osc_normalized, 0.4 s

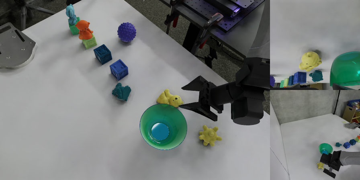R 475 183 90, 36 -46 -81, 83 55 5, 69. Camera 756 258 627, -29 -34 -89, -75 66 -1

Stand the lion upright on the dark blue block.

[-0.004, -0.002, -0.009, -0.007, -0.002, -0.004, -0.86]
